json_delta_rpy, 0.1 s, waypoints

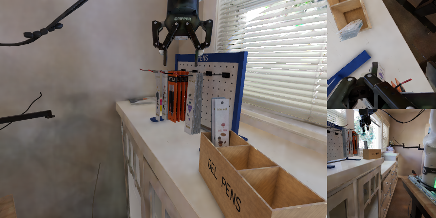R 501 -162 259, -10 -7 -99, -62 78 1, 71. Camera 163 -463 272, 66 70 -27, 73 -68 0

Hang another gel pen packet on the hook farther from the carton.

{"arm": {"position": {"x": 4.8, "y": -47.9, "z": -16.5}, "rotation": {"roll": -2.1, "pitch": 0.5, "yaw": 3.9}}}
